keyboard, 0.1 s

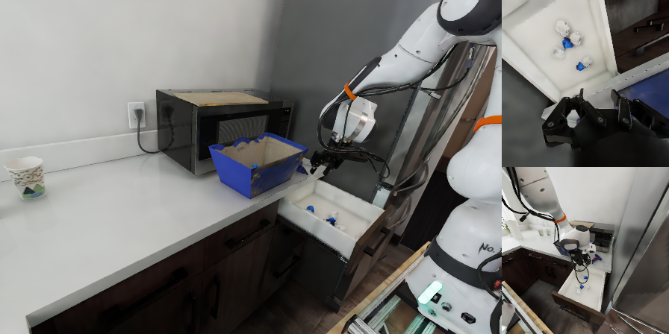R 348 428 931, -21 96 18, -94 -15 -32, 67. Camera 496, 5 43 90, 99 -13 0

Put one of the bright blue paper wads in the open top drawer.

> a6 r20 w4 i1 q4
